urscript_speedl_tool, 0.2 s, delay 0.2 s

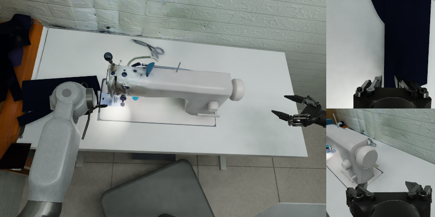R 517 668 307, -58 59 56, 72 4 70, 89. L -164 842 342, -6 94 34, -17 -35 92, 31. Camera 865, 14 92 37, 99 -15 0

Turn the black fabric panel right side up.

speedl(in_tool([0.000, 0.000, 0.000, 0.00, 0.00, 0.00]), a=5) # right
rq_move(0) # right
speedl(in_tool([0.001, -0.004, 0.015, -0.01, 0.02, 0.02]), a=5) # left
rq_move(194) # left
